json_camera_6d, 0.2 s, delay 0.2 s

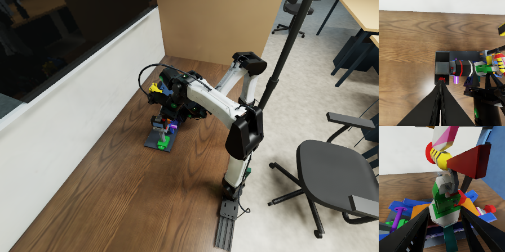R -92 -82 899, -84 -9 54, 42 -73 54, 56. L -111 -41 718, -48 44 76, 26 -76 60, 0. Camera 782, 0 -62 -79
{"right": {"position": [-0.092, -0.082, 0.899], "rotation": [-0.342, -0.677, -0.652, 0.424, -0.730, 0.536], "gripper": 0.056}, "left": {"position": [-0.111, -0.041, 0.718], "rotation": [-0.840, -0.483, -0.249, 0.256, -0.756, 0.603], "gripper": 0.000}}

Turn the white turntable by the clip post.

{"right": {"position": [-0.093, -0.081, 0.899], "rotation": [-0.290, -0.722, -0.628, 0.537, -0.666, 0.518], "gripper": 0.069}, "left": {"position": [-0.111, -0.041, 0.718], "rotation": [-0.839, -0.483, -0.249, 0.255, -0.755, 0.603], "gripper": 0.000}}
